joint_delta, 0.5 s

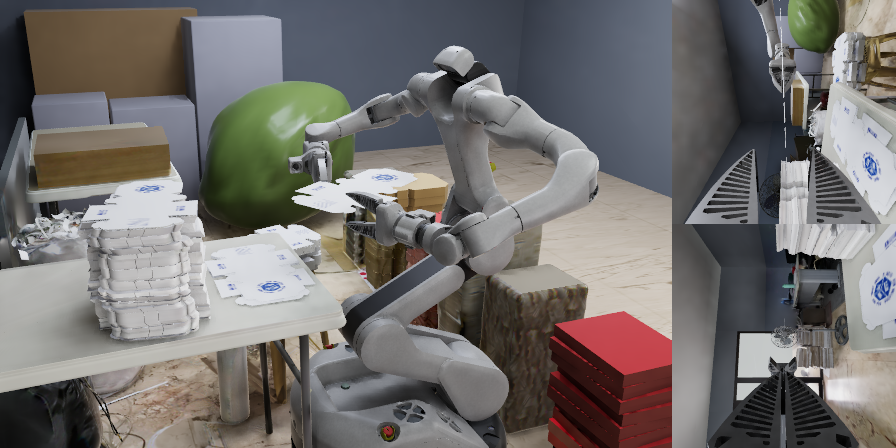R joints -102 -71 14 -106 134 -62 28, 351 -105 254, 24 97 -1, 0 -1 -100, 1. L joints 119 75 -28 -102 48 -58 37, 368 161 254, 37 -93 0, 0 0 -100, 69. Camera 965 1687 814, -32 -88 -34, -94 34 0

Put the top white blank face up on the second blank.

R500499500499501500500499 L484516532517501499524454
